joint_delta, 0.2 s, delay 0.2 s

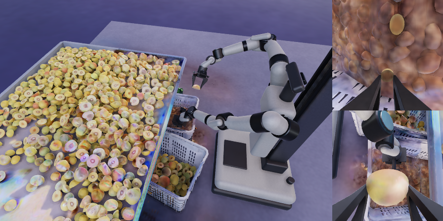R joints -73 81 -77 -100 31 -13 -57, 409 -251 511, 16 58 -80, 98 2 22, 51. L joints -29 -28 -44 -27 -45 32 -35, 512 -146 197, 29 -17 -94, -95 0 -30, 16. Camera 381 799 1399, 15 -66 -74, -97 -22 1

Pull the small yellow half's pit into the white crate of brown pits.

R499503500502496492499497 L574486623460310478453496
